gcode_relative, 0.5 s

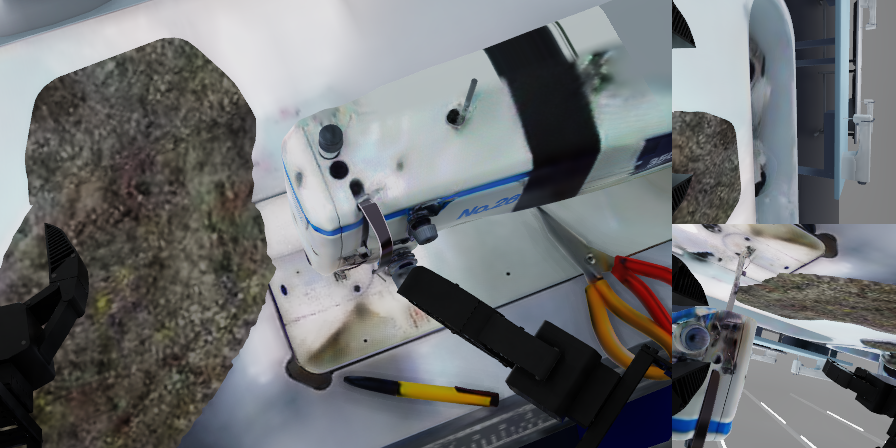R 295 -79 123, 84 53 -16, 1 28 96, 46. L 472 232 106, 95 -13 -29, -13 -99 1, 94. Camera 149 49 762, 33 -12 -94, -36 -93 0

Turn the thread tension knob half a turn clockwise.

T1 G91 G1 X0.4 Y0.7 Z1.8 A-20.3 B2.3 C3.1 S46.4
